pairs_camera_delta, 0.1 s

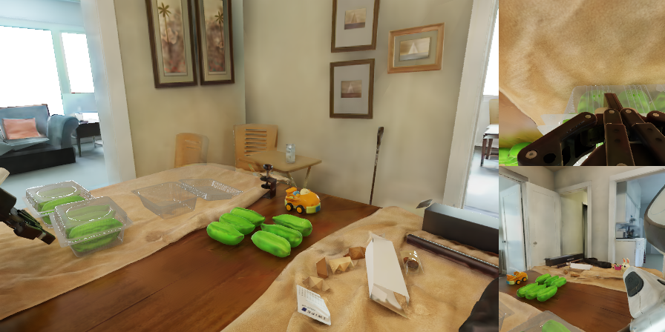R -497 180 776, 51 66 56, -61 -18 77, 0. Camera 435, -2 -96 -27

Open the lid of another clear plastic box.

position x=+7 y=-4 z=+8 rotation rx=+0.8 ry=-0.9 rz=+0.0
